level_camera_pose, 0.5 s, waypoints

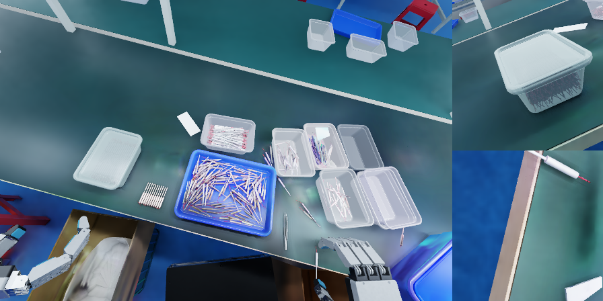R 352 598 -98, -5 99 15, -54 10 -84, 75, tips -100 -53 143, -122 -145 145, -94 -160 142, -67 -177 139. L -413 525 8, -7 35 93, 100 -1 7, 106, tips -104 46 145, -135 172 142, -105 187 141, -75 199 139. Camera 631, 9 90 42, 100 -10 0
R588650226495599515446510416075t500500500i500500500m500500500r500500500 L397631252493535593600499507106t500500500i500500500m500500500r500500500

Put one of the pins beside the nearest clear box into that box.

R588653224494599515449510414079 L397631252494535593600499507109m500499500r500499500
